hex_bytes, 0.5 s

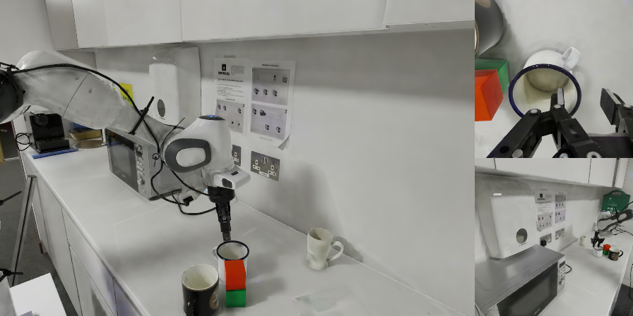R -22 468 721, 12 99 1, -10 0 100, 44. Camera 578, 1 31 95, 100 -2 0

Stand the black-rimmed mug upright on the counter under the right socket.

7FD8078067FD7FA8097EB
